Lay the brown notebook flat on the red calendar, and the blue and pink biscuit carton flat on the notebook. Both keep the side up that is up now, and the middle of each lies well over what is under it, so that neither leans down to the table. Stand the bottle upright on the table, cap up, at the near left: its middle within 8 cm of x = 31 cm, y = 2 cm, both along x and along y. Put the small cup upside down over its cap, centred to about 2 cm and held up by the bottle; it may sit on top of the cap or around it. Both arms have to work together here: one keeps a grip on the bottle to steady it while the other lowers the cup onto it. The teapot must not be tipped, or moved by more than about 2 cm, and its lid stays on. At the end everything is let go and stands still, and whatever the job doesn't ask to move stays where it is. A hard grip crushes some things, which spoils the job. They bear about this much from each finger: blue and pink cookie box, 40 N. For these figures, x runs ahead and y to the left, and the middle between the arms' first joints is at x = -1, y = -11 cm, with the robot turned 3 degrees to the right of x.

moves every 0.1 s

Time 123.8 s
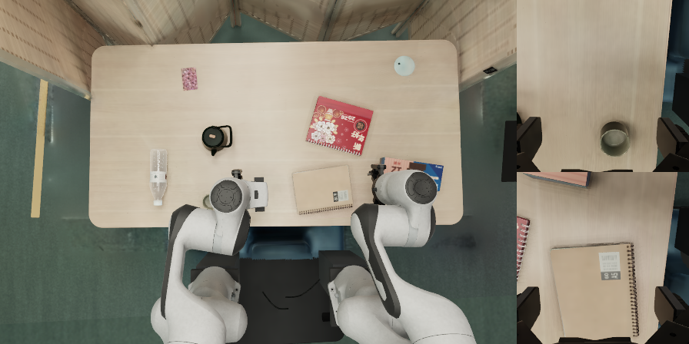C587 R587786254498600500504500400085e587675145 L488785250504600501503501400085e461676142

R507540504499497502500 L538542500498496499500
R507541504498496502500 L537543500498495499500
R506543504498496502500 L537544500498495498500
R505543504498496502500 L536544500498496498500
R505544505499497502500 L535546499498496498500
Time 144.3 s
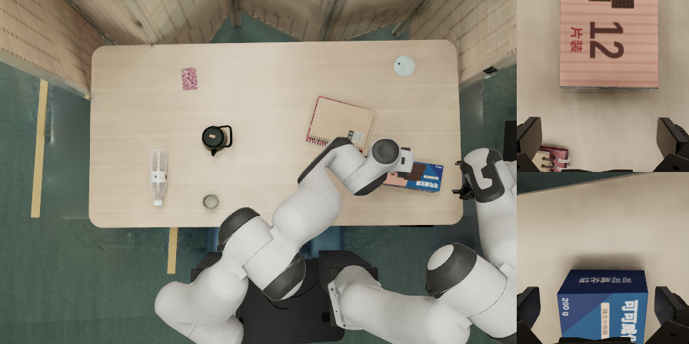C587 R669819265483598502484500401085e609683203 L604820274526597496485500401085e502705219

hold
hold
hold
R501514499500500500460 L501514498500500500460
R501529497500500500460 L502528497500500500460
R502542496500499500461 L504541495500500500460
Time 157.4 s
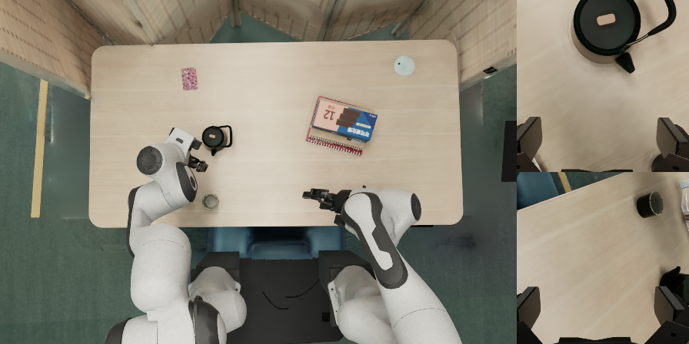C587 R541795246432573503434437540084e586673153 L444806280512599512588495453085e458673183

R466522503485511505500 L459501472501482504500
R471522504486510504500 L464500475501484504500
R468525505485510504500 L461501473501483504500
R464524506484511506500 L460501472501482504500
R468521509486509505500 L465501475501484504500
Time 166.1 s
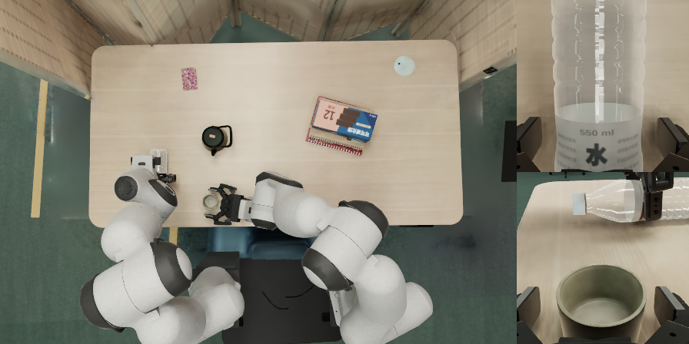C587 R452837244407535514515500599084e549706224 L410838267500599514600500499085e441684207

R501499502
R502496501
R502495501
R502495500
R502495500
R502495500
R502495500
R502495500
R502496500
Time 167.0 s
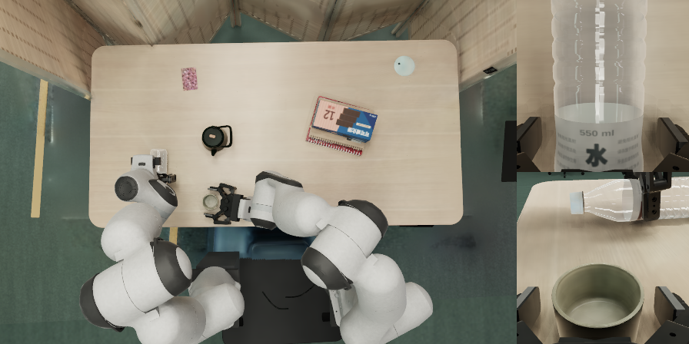C587 R452837245407535515516500599084e548706224 L410838267500599514600500499085e441685207

R503497499
R503498498
R503499498
R503500498
R502500499
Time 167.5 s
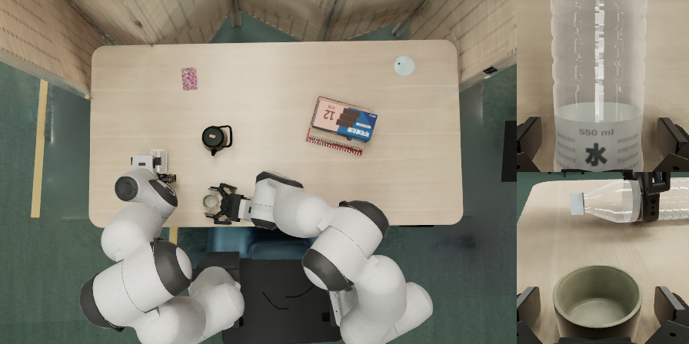C587 R452837245408535515515499599084e549705224 L410839267500599514600500499085e441685207

hold
hold
hold
hold
R499499500499500501460 L500499500500501500460
R499499500499500501460 L500499500500501500460
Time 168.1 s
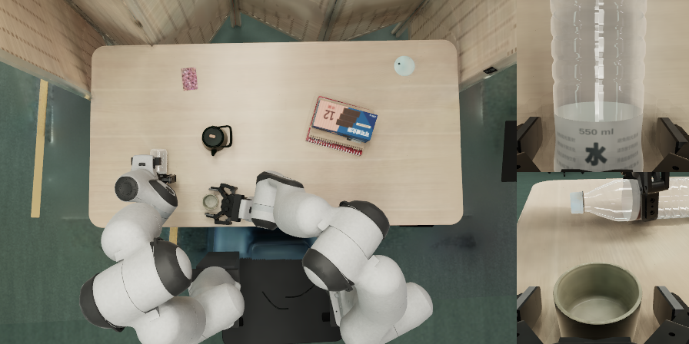C587 R453837244408535515516499599075e549705224 L410839266500599514600500499077e441685207

R499499500499500501460 L500499500500501500460
R499499500499500501460 L500499500500500500460
R499499500499500501460 L500499500500500500460
R499499499499499501460 L500499500500500500460
R499500499500499501460 L500499500500500500460
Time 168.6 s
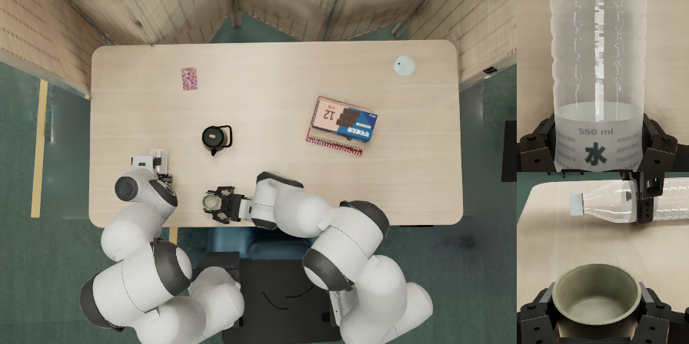C587 R453837245407535515516500599052e549705224 L410839266500599514600500499053e441685207

L500499500500500500460
hold
hold
hold
hold
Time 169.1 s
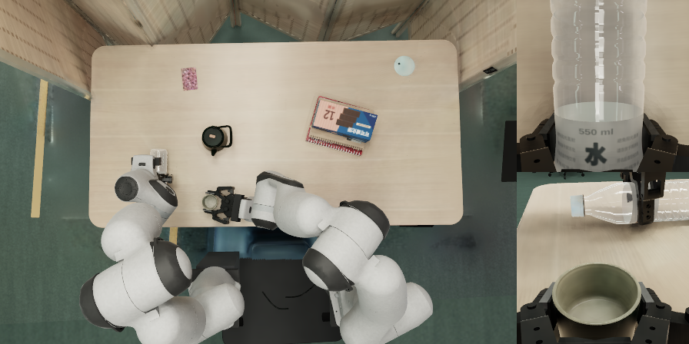C587 R452836244407534514515500599052e549705224 L410839266500599514600500499053e441684206

R507488499 L500484500
R513475498 L500470500
R519465498502500500490 L503459499499499499490
R522456497504500500490 L506453497498498498490
R523455497508499500490 L511455495496496497490
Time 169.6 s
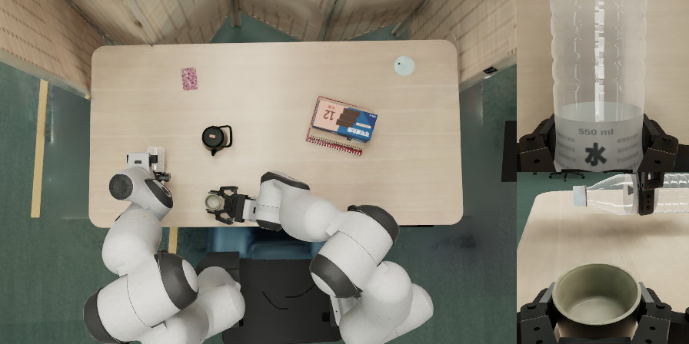C587 R456829245407533515515498599052e553700221 L409829268501599514600500498053e445680200

R522457496511498500490 L514461493495495496490
R521462497517496500490 L517471491493493494490
R519468498521496499490 L518479491491492493490
R519473500525495500490 L521487490489491492490
R518476502527496500490 L521491492488490492490
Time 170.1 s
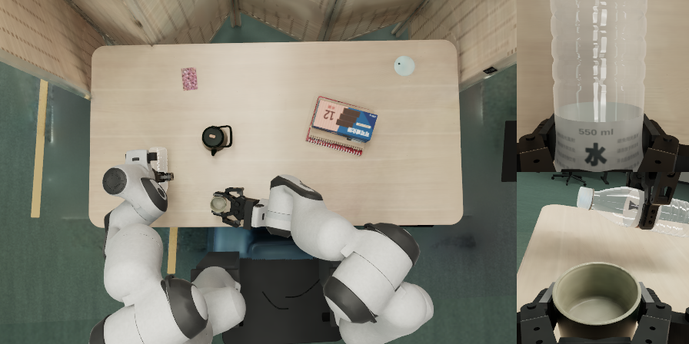C587 R463817244406529517510478597052e558690212 L416819265509599506599491507053e450676190

R518478504529496500490 L522494495487489491490
R518478505529496500490 L521495497486489491490
R518477506529496500490 L521495498486488491490
R518476506529496500490 L521495499486488491490
R518476506530496500490 L522496499487488491490
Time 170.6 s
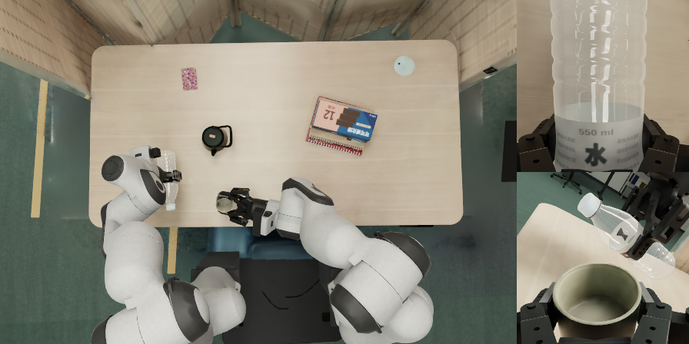C587 R468811245404522520506447585052e561686208 L426817262521597492596481521053e451675189

R518476505530496500490 L523497500487488490490
R518476505530496500490 L524499501487487490490
R517476505530496500490 L524500502486487489490
R517476505530496500490 L524501503486487489490
R517476506530496500490 L524503503485488489490
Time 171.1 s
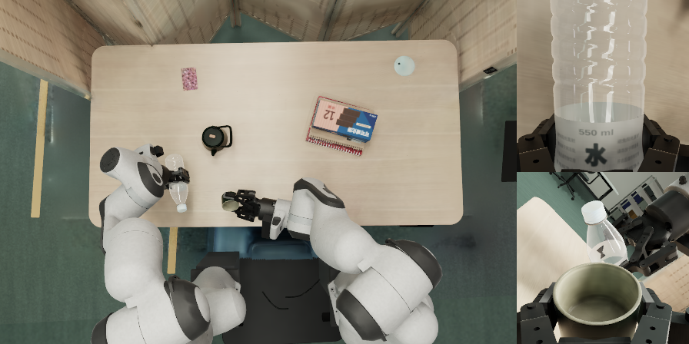C587 R473804245403513520502422562052e564683205 L435814259535592483589473537053e451676190

R517476506530496500490 L525504504485488489490
R518475506530496500490 L525504504485488489490
R517475506530496500490 L525503504485488490490
R517476506530497499490 L525502504485488490490
R517476506530497499490 L525502504485488490490
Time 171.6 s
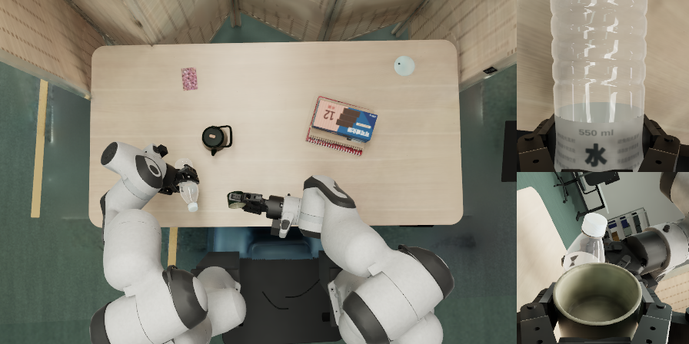C587 R479796246402505517500405532052e568681203 L444813257550583475579468553053e450677195

R516477505530498500490 L526501504485488489490
R516478505530499500490 L526502504484488489490
R515480505530500500490 L525502504484488489490
R514482505530501500490 L525502504484488489490
R513482505530502500490 L524502503484488489490
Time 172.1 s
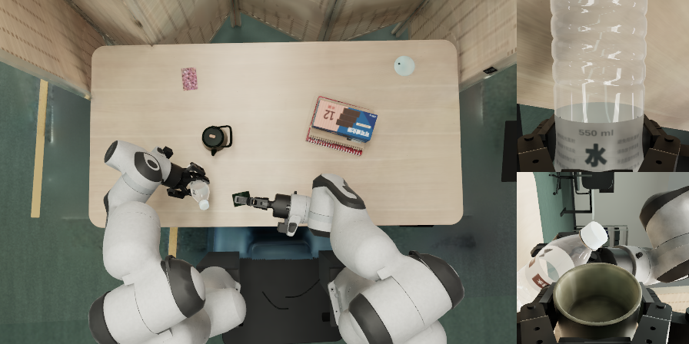C587 R483790247401499515501400498052e571680200 L454812255565571471566468568053e448679199

R512483506530503500490 L524501503484488489490
R512485506530504500490 L524501503485488490490
R512485506530505500490 L524500503485488489490
R512486506530505500490 L524500503485488489490
R512487505530506500490 L524500502484488489490
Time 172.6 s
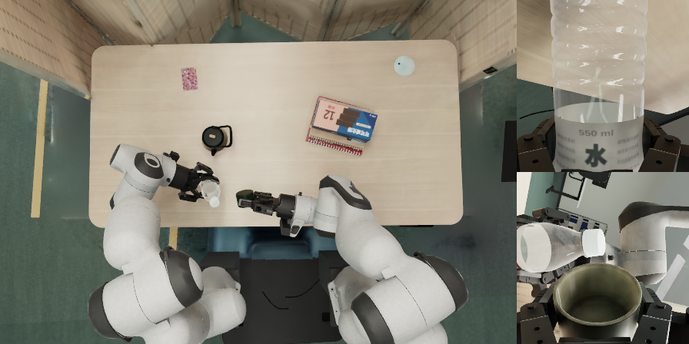C587 R487786248402491517502407464052e572679200 L464810254577557471552471581053e447681203

R511487506530506500490 L524500502484489489490
R511487506530506501490 L524500501484489489490
R511488506530506501490 L524500501484488488490
R511489507530506500490 L524500500484488488490
R511492507530507500490 L524500498484488488490
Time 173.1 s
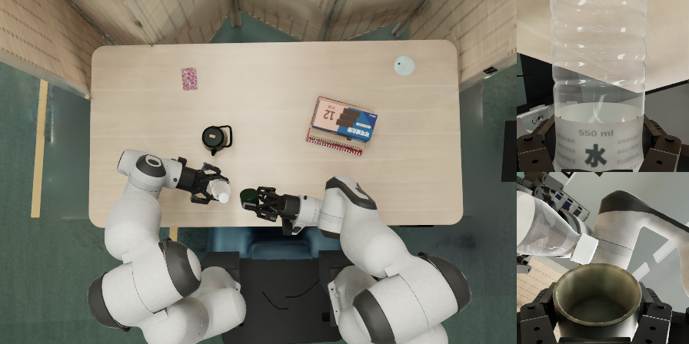C587 R490781248403483519501425434052e573679201 L474809254587541474537478590053e445684207

R511493508530507500490 L524500497484488488490
R510494508530507501490 L524499497484488488490
R510496508529507501490 L524499498484488488490
R510497509529507501490 L524499498484488488490
R509499509529507500490 L523500498485489489490
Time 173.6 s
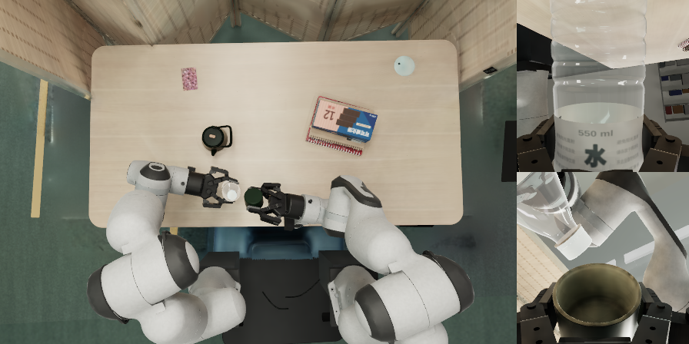C587 R493776248405474517497452412052e574680202 L483807252595526482522489597053e444686211

R509500510529507500490 L522502498485490489490
R507501511528506500490 L517507499487492491490
R505502512527506501490 L512512500489493492490
R499505513525506501490 L507519502492495494490
R494507514523505501490 L503523503494497496490
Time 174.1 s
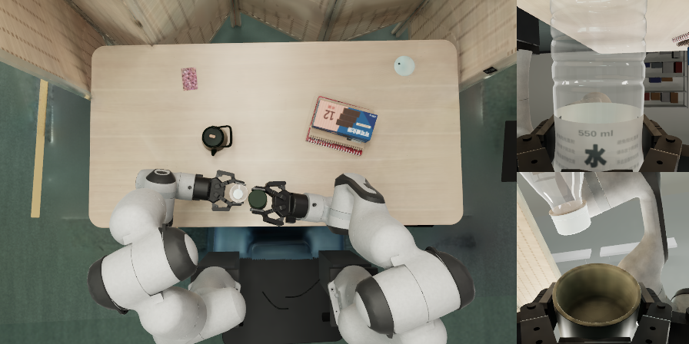C587 R496773247406468514492481402052e575681205 L489810250598517487513498599053e443689214

R488512515519504500490 L501522504496498497490
R483514515517504500490 L499521506498499498490
R476517514513503500490 L499520508
R472519512510502500490 L498518508
R472518511508502500490 L499516508
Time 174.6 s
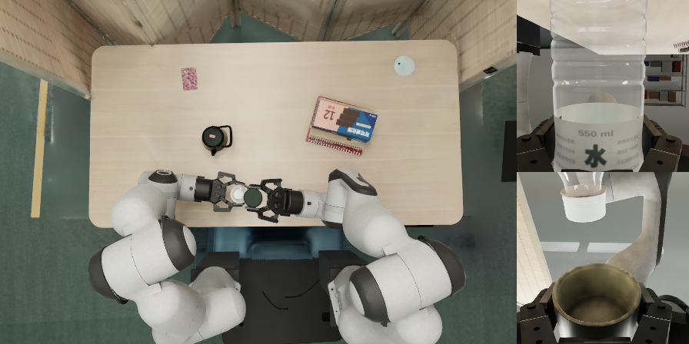C587 R492775249407465510491495401052e572684210 L489814250598515487513500599053e441692218

R473518513506502500490 L499514507
R476516514505503500490 L499513507
R479515514504504500490 L499512507
R480514514504504500490e491514517 L499512507
R481514513503504499490e492513516 L499512507
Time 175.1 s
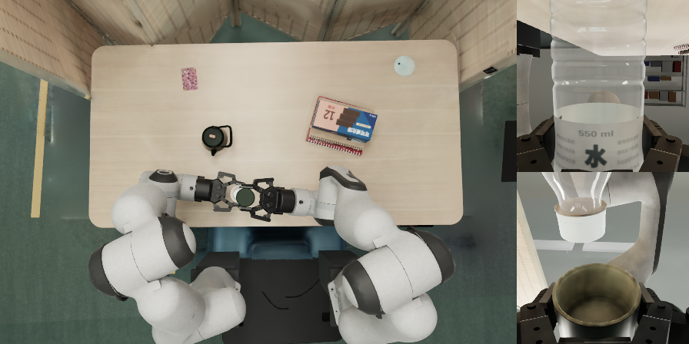C587 R486777249407464509492497400052e569687213 L489815250598515487513500599053e441693219

R482515514503504499490 L499512507
R483515515503504499490 L499512507
R487515516503505499490 L499511507
R489514516503505498490 L499511507
R491513515503505498490 L499510507
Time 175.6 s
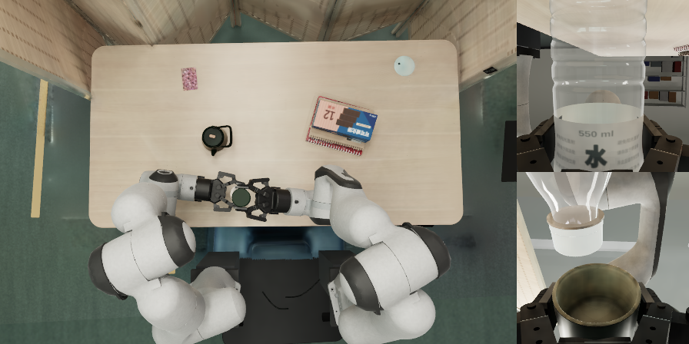C587 R483778249407464508492497400052e568688215 L489816250598515487513500599053e441694220

R492512514503505498490 L500510507
R492511514503505498490 L500509505
R492511514503505498490 L500507503
R493510511503503499490 L499504502
R495508507 L499503501
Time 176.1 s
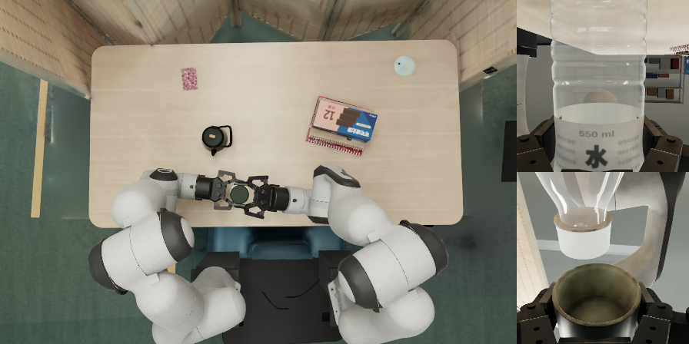C587 R482780252407465511489499401052e568689216 L489818251598514488512500599053e440696222

R497505504 L499503501
R498502502 L499503501
L499503501
R500497499 L499503501
R501496498 L499503500
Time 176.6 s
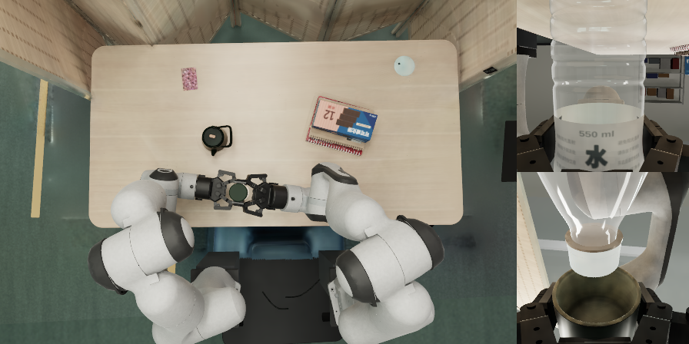C587 R481782253407465511488500401052e567691218 L489818251598514488512500599053e440696222

R501497498 L499503500
R501497498 L499503500
R501497498 L499503500
R501497498 L499503500
R501497498 L499503500
R501497498 L499503500
R501497498 L499503500
R501497498 L499503500
R501497498 L499503500
R501497498 L499503500
R501498498 L499503500
R502498498 L499503500
R502499499 L499503500
L499503500
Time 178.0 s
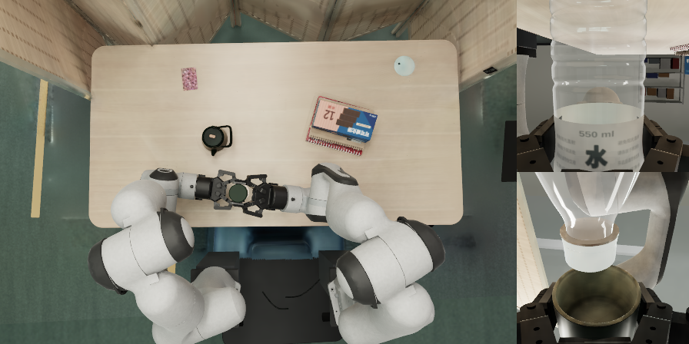C587 R481781252407465511488500401052e567690217 L489818252598514488512500599053e440696222

L499503500
L499503500
L499503500
L499503500
R500504501 L499503500
R499507501 L499503500
R498509501 L499503500
R498512500 L499503500
R497514500 L499503499
R497516500 L499503499
R497519500 L499503499
R497521501 L499503499
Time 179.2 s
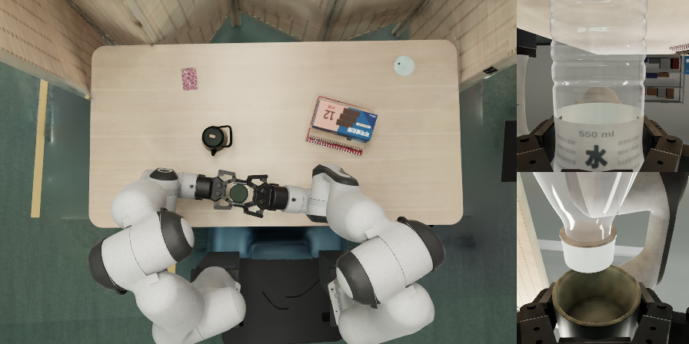C587 R482782252407465511488500401052e567690217 L489818252598514488512500599053e440696222

R497522501 L499503499
R496522501 L499503499
R496522502 L499503499
R495521502 L499503499
R495521503 L499503499
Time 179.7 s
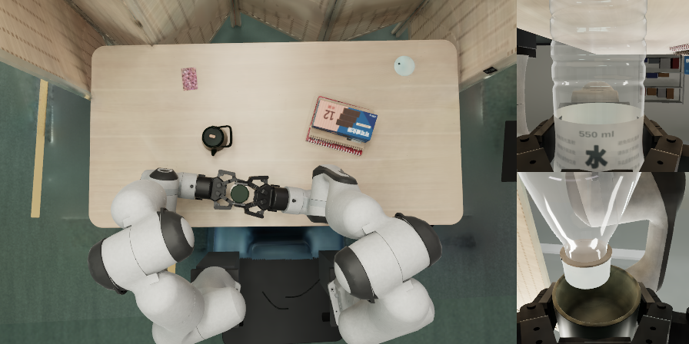C587 R482785252407467512487499401052e566692219 L489818252598514488512500599053e440696222

R495521502 L499503499
R495520502 L499503499
R495523502 L499503499
R495526502 L499503499
R500500500500500500490 L499503499
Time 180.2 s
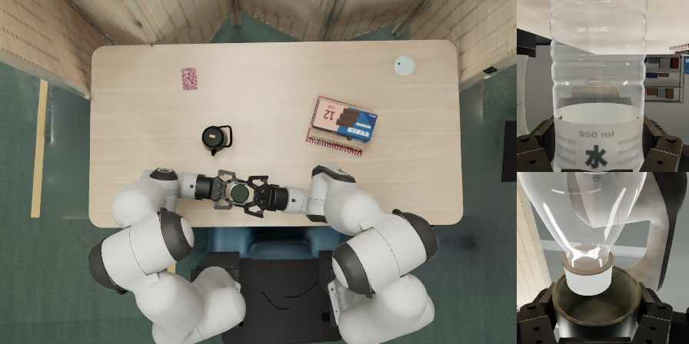C587 R482786252407465513487499401052e566694221 L489818252598513488512500599053e439696222

R500500500 L499503499
R500498500 L499503499
L499503499
L499503499
L499503499
L499503499
R497501501 L499503499
R495502503 L499503499
R494503504 L499503499
R493505504 L499503499
R493508505 L499503499
R493508505 L499503499
R493511505 L499503499
R493514505 L499503499
R493515505 L499503499
R493518505 L499503499
R493521505 L499503499
R493522505 L499503499
R493525505 L499503499
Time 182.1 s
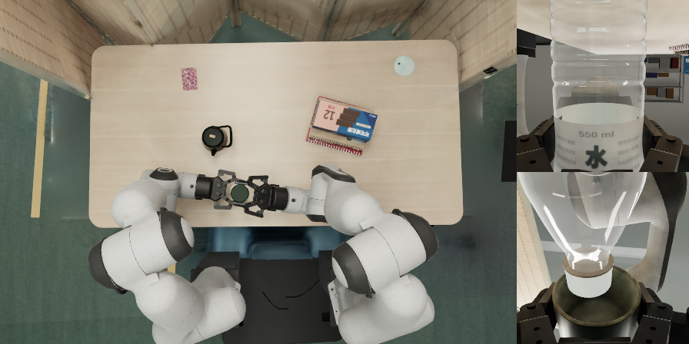C587 R482787252407465513487499401052e566694222 L489818252598513488512499599053e439696222

R493527504 L499503498
R493525504 L499503498
R493524504 L499503498
R493523504 L499503498
R494521504 L499503498
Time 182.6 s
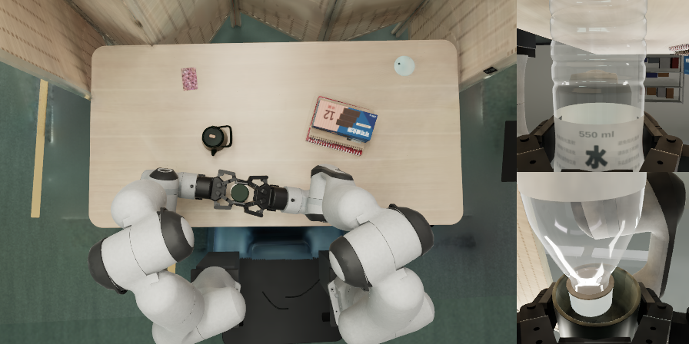C587 R482791253407466514486497401052e565697224 L489818252598513488512499599053e439696222

R494522503 L499503498
R494522503 L499503498
R494521502502499502490 L499503498
R495521502502499502490 L499503498
R495521501503499502490 L499503498
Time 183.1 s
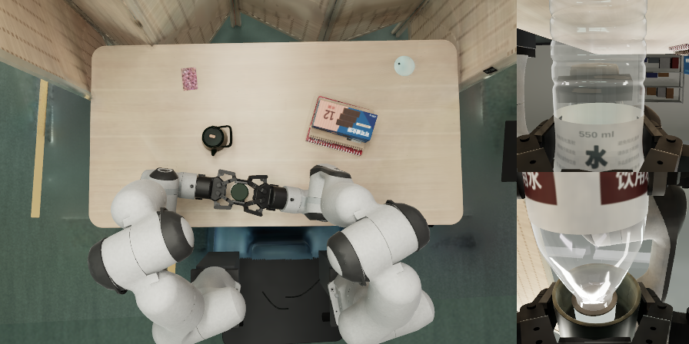C587 R481794253407467514486497401052e564700226 L489818252598513488512499599053e439696222

R495520501503499502490 L499503498
R496518500503499502490 L499503498
R496518500502498502490 L499503498
R496517500 L499503498
R496517500 L499503498
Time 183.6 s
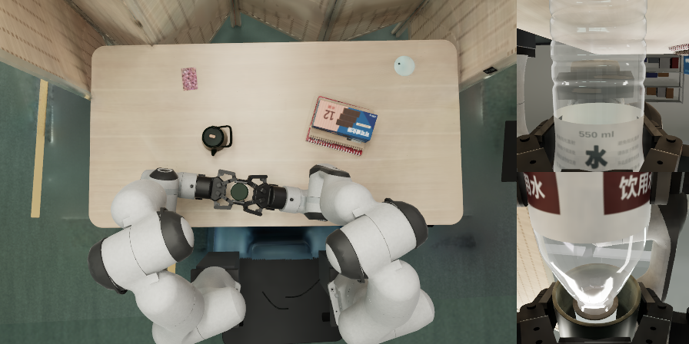C587 R481795253407466514486498401052e564701228 L489818252598513488512499599053e439696222

R496517500 L499503498
R496517500 L499503498
R497517500 L499503498
R498518499 L499503498
R500500500500500500490 L499503498
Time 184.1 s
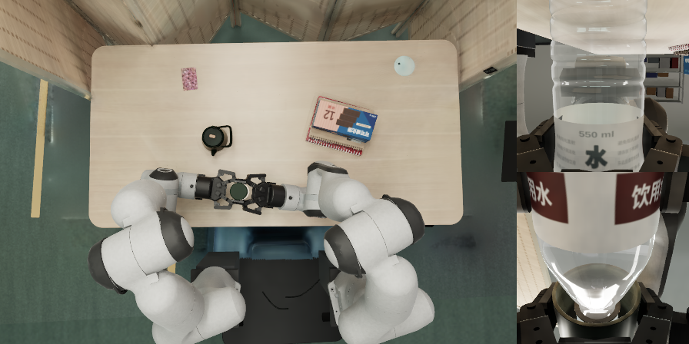C587 R481795254408462512487500401052e563703229 L489818252598513488512499599053e439696222

R500500500500500500490 L499503498
L499503498
L499503498
L499503498
R501501498 L499503498
R501501498 L499503498
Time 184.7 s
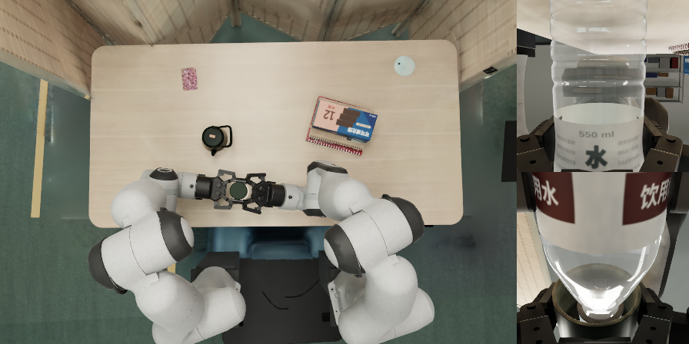C587 R480794254408462512487500401052e563704229 L489818252598513488512499599053e439696222

R501501498499500499533 L499503498
R501501498499500499533 L499503499
R501501498499500499533 L499502499
R501501498499500499525 L500502499
R503500498499500500512 L500502499499500501532
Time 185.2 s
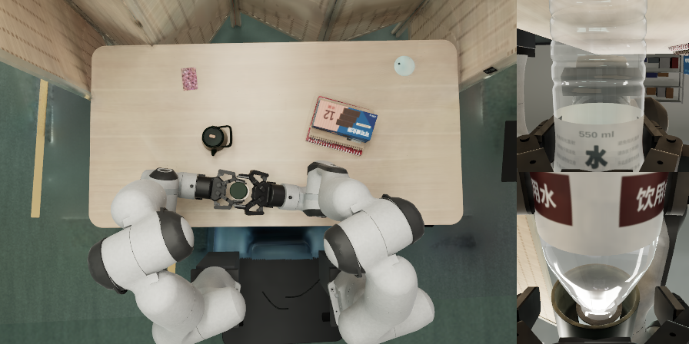C587 R481795254408462512487500401084e563704230 L489818252598513488512499599053e439696222

R506499498 L500501500499500501532
R514497498 L500501500499500501532
R521494497 L500500499499500500526
R527491497 L501497500499500500515
R530487498 L501495500
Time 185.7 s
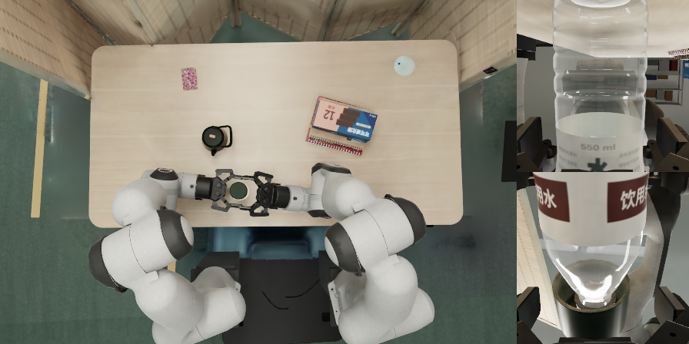C587 R485796253408464511488499401085e564703230 L489819252598514488512500599085e439697223

R532482498 L493493501
R532477498 L485491502
R532471497 L473487503
R531467496 L462483502
R528463496 L456475500
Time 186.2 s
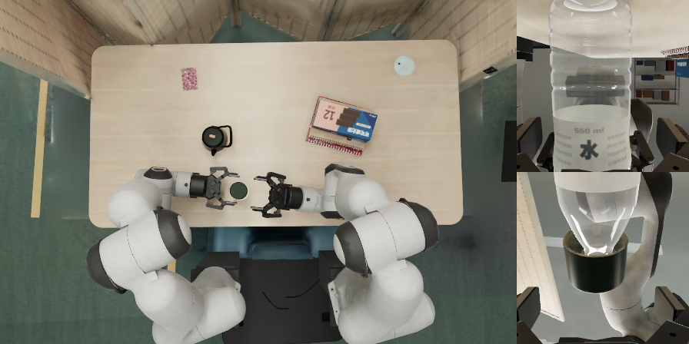C587 R496792252408463511488500401085e569700228 L482818254598515490510499599085e438697222

R526461496 L454469499
R520465497 L463467498
R515470498 L474468497498502500500
R511475498 L484471495498503500500
R508480498 L490475493498503500500
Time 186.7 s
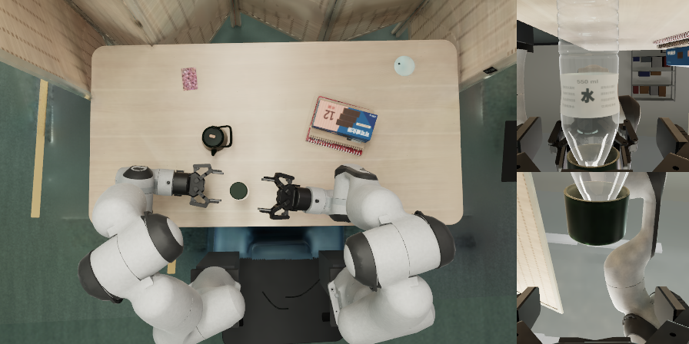C587 R501785251408463512487501401085e573693222 L471812256599513491509498600085e435695219

R507483499 L492478492498503501500
R507485500 L491480491498503501500
R507486500 L490480491497503501500
R508486501 L490479491497503500500
R508486500 L490480492497503500500
